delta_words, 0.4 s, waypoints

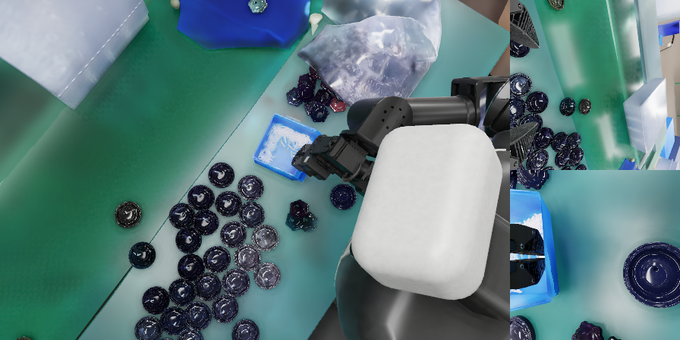R 102 1083 204, -28 94 17, -55 -1 -83, 2. L -222 896 -234, -40 59 70, 86 -3 52, 92. Camera 1098, 0 99 16, 100 0 0

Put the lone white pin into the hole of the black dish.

R left 6 up 28 away 1 tipnear 18 cw 22 tipleft 2 close 2
